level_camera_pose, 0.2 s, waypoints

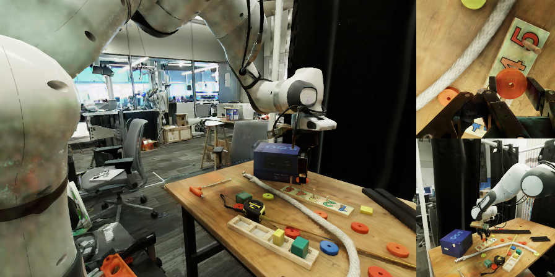R 307 279 640, 0 100 0, 48 0 88, 35. Camera 355, -1 21 98, 100 3 0
R577570410500600500548500588035

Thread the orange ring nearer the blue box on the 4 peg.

R578571412500600500549500587000
